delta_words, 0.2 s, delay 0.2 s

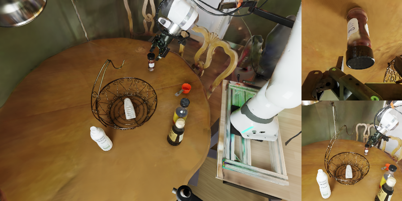R 16 609 718, -55 80 -24, 37 -2 -93, 84. Camera 732, 0 84 54, 100 0 0

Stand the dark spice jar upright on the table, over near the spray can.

R left 16 down 19 away 6 tipaway 1 close 1
